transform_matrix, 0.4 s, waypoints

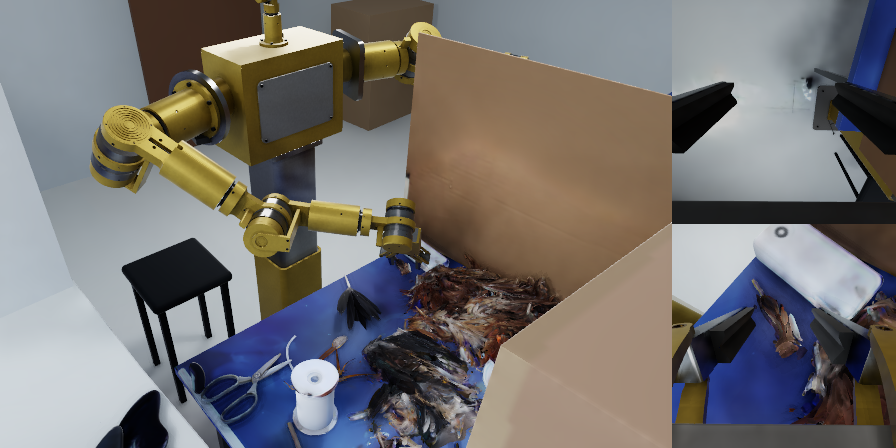R 298 145 33, -30 47 -83, 84 54 0, 59. L 349 489 143, 0 2 -100, 1 -100 -2, 91. Camera 1036 -784 966, -61 55 -56, 67 74 0
right matrix: -0.452 0.840 -0.300 0.298 0.698 0.542 0.467 0.145 0.555 0.002 -0.832 0.033; gripper: 0.059
left matrix: 1.000 0.006 -0.002 0.349 0.006 -1.000 0.022 0.489 -0.002 -0.022 -1.000 0.143; gripper: 0.091

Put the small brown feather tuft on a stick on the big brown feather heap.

right matrix: -0.450 0.843 -0.294 0.298 0.702 0.537 0.468 0.143 0.552 0.004 -0.834 0.014; gripper: 0.060
left matrix: 1.000 0.006 -0.001 0.349 0.006 -1.000 0.021 0.489 -0.001 -0.021 -1.000 0.143
